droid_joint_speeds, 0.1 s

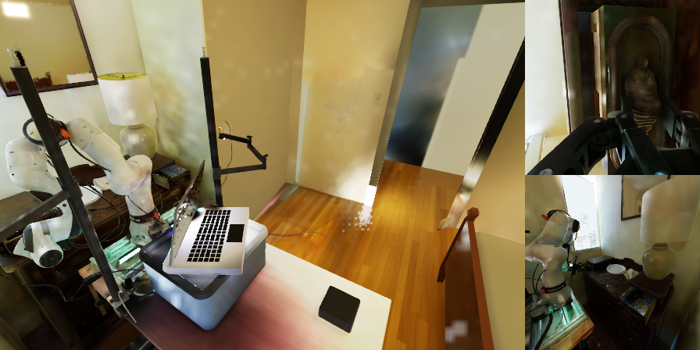R joints 34 39 35 -142 -113 88 77, 348 348 41, 96 -6 -28, -28 1 -96, 30. Camera -1014 479 856, 49 -73 -47, -83 -55 0

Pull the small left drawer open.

[0.22, 0.05, 0.14, -0.06, 0.31, -0.16, 0.14, 1.00]
